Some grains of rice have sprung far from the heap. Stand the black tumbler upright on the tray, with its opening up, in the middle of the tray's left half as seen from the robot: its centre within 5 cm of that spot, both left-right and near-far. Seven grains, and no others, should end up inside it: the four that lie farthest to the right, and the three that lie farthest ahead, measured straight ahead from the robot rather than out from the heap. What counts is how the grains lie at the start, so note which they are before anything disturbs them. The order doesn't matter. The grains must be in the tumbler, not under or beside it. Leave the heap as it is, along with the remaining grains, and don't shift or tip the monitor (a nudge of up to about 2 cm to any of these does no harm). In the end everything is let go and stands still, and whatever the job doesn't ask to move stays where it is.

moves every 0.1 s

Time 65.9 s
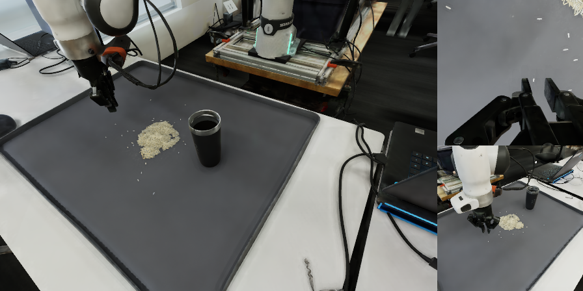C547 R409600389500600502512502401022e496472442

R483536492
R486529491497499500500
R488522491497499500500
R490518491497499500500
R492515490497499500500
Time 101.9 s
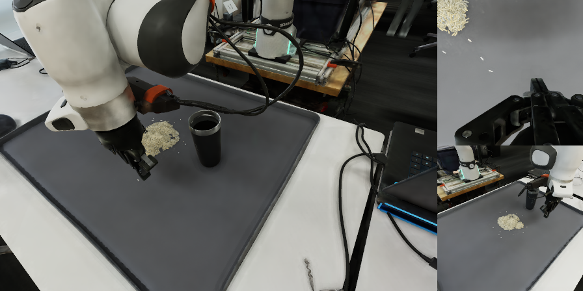C547 R451597321501600502579500439001e507489419

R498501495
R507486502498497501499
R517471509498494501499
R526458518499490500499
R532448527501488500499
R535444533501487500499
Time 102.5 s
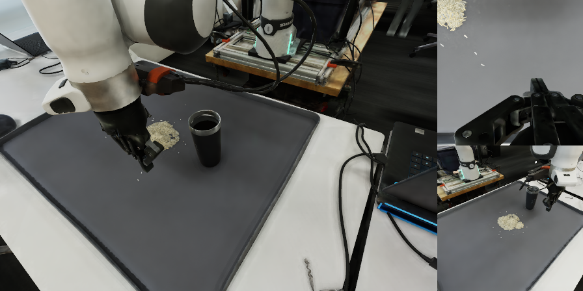C547 R456587321501600498585499447001e510480423

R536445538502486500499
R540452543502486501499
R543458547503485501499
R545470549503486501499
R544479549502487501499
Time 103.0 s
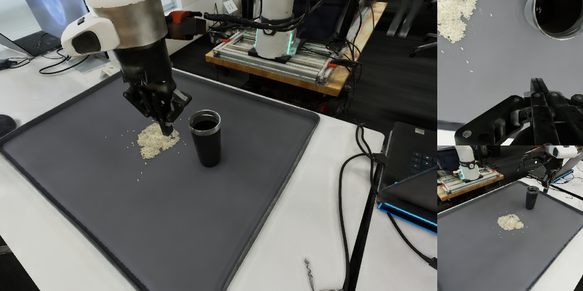C547 R470571330502600499593498463001e518463433

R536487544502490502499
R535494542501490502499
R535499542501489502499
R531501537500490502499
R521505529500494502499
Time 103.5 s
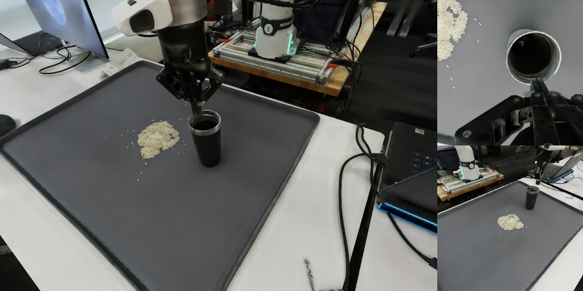C547 R484569340502600500597498475001e524454442

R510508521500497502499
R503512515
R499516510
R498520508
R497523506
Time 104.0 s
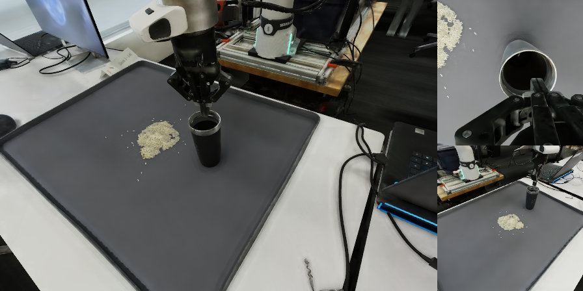C547 R486574344502600500597498477001e525453443

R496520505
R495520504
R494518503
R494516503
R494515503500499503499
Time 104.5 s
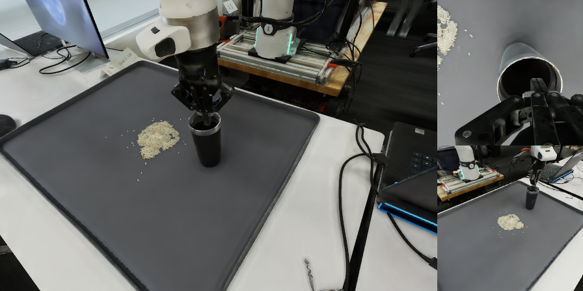C547 R487580344503600500597497477001e524454441

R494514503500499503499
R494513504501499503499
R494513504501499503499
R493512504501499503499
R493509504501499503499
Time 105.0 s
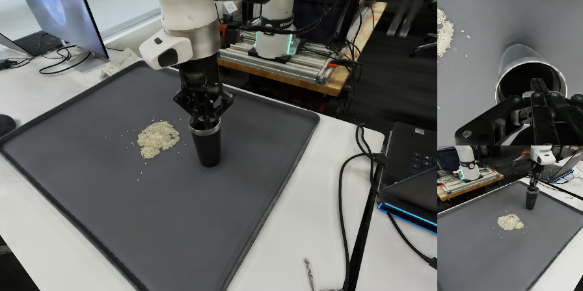C547 R487583344503600500597497477001e523456440

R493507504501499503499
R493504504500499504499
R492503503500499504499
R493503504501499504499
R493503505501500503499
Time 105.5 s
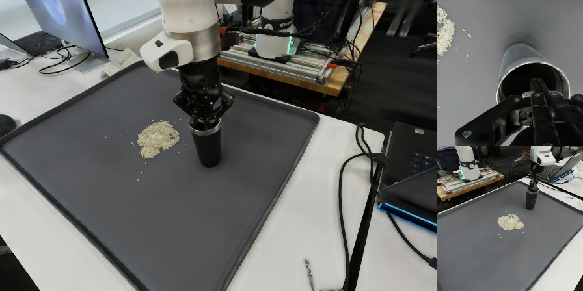C547 R487584344503600500597497478001e522456439

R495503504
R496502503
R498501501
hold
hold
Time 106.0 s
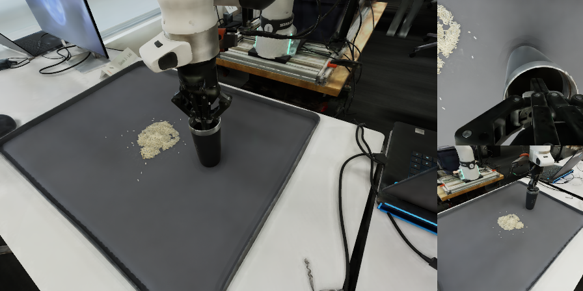C547 R485585345501600500597499478001e522456439

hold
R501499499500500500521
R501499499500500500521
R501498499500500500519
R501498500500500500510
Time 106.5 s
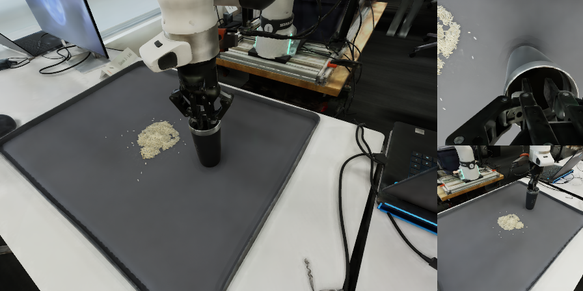C547 R485585345501600500597499477021e523456440

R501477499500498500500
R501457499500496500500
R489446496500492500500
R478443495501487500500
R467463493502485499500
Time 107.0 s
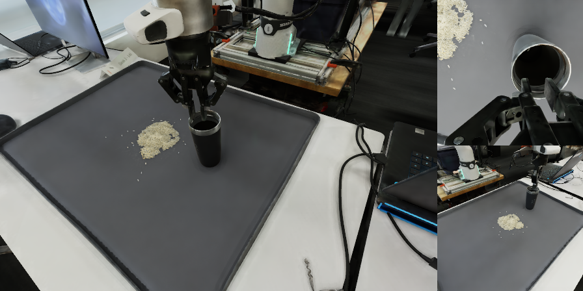C547 R481572342498600498598502483022e524454442

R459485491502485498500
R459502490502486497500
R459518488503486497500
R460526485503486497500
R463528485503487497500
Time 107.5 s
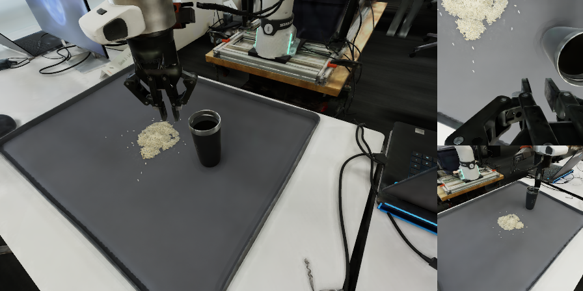C547 R468571340498600498600502496022e519457440

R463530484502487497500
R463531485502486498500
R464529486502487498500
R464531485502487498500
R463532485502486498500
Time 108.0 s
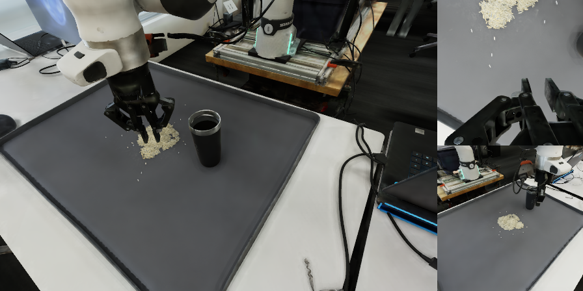C547 R455584335498600499599502510022e509469432

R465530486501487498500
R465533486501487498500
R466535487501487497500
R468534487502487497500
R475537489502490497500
